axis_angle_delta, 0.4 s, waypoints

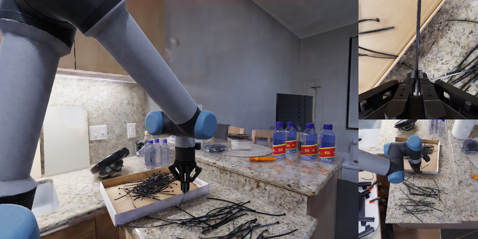R 496 155 89, -1 0 -100, 48 -88 -1, 4. Camera 43 -302 384, 68 73 -7, 73 -68 -2

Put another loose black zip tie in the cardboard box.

position: -0.1 15.2 2.8; rotation: -0.01 -0.02 -1.00 22.8; gripper: 0.0
